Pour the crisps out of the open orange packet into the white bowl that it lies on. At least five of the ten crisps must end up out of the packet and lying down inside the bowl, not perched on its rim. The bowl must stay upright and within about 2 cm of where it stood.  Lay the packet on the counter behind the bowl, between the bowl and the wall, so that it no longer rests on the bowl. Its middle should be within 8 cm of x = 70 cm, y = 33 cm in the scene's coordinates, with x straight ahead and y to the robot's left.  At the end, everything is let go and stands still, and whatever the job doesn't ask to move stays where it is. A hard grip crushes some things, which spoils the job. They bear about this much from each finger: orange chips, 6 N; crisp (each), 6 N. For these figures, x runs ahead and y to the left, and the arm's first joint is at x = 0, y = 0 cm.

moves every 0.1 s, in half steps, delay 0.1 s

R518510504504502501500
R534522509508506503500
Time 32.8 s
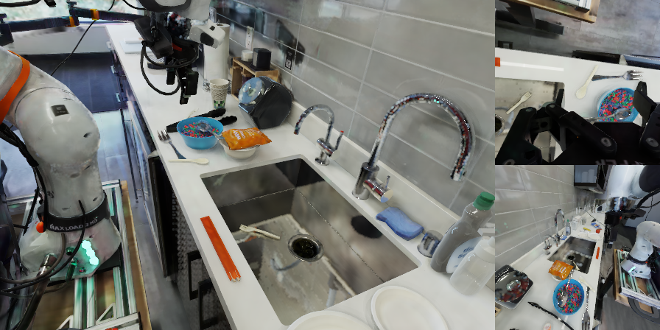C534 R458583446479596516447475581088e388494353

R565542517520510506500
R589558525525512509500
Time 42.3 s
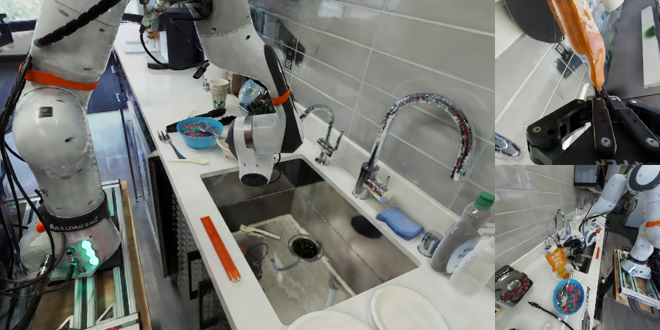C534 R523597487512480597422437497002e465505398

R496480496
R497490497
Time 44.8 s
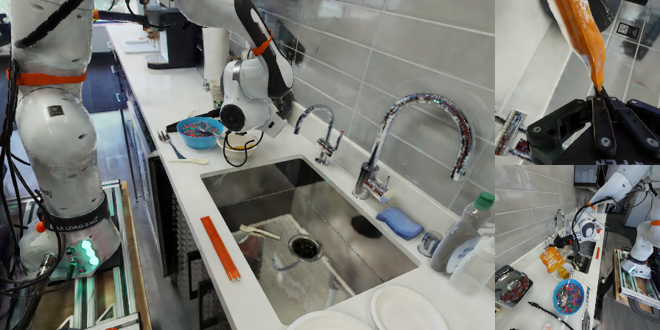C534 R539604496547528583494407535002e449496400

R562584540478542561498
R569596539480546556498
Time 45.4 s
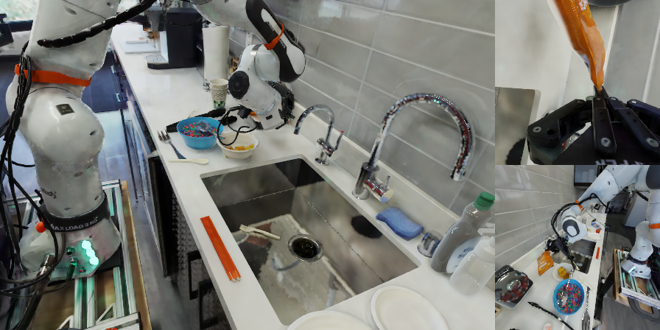C534 R550619500556555562540416538002e455507414

R544584510490536504498e401620676
R534566506492528494498
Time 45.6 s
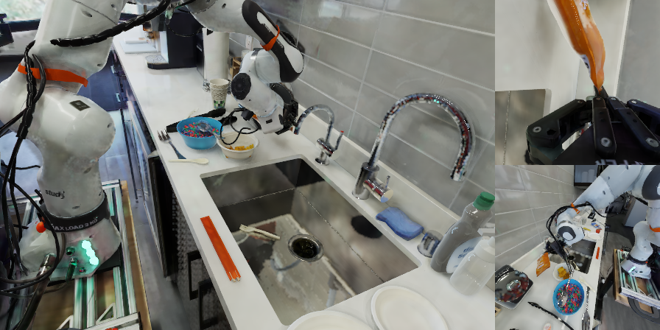C534 R554626500560559554549419533002e448514428

R530556502490522490498
R528542500493514490498
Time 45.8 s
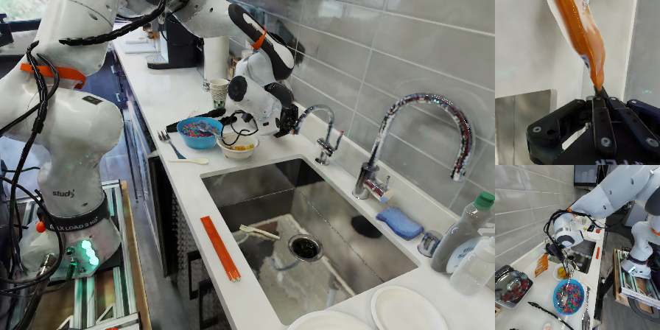C534 R554629501563559551550419531002e442519436

R527532496493510493498e459574558
R527522493494506494498
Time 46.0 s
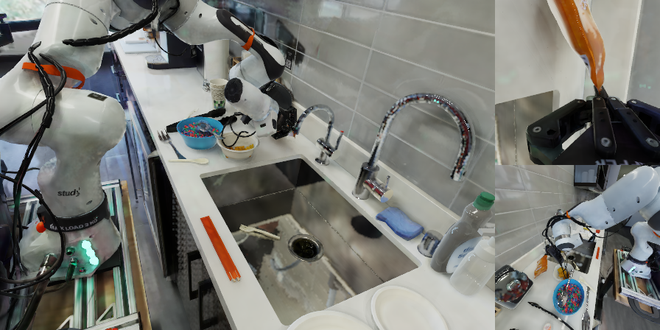C534 R554632502566558548550419530002e435526443

R524514493496504496498
R521510493
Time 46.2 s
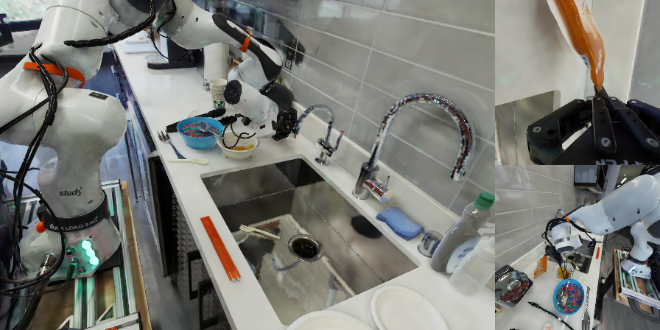C534 R555632501567558547549418530002e433528444

R514510494
R510512496
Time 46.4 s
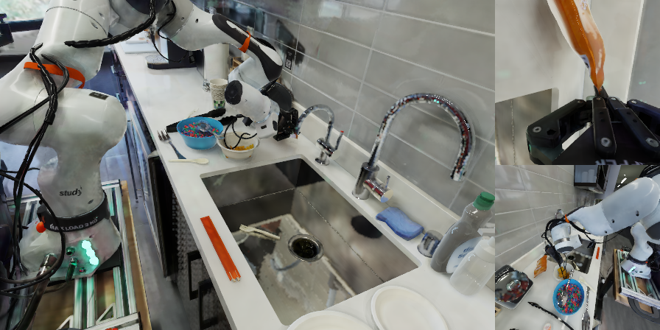C534 R557632501568557546549418530002e433529445

R506512497
R504510499
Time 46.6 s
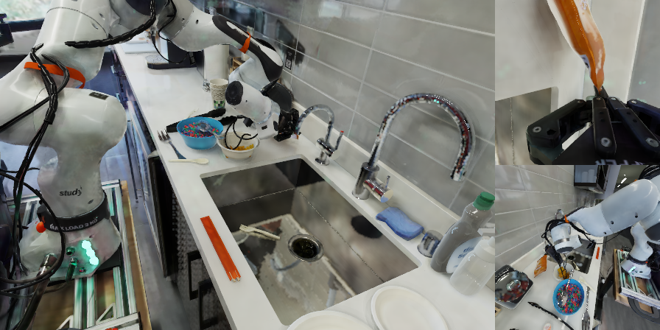C534 R557632501568557546548418531002e433530445

R504504499
hold
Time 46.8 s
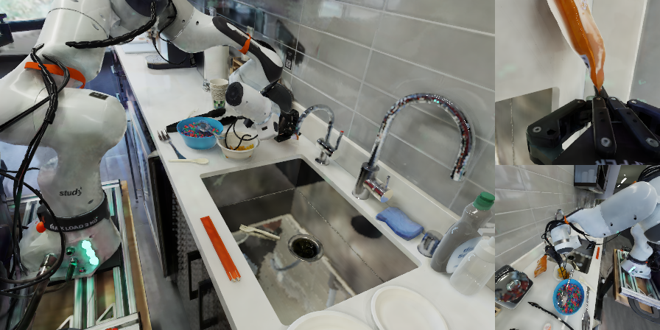C534 R557633501568557546548418531002e434531446

hold
R497502497
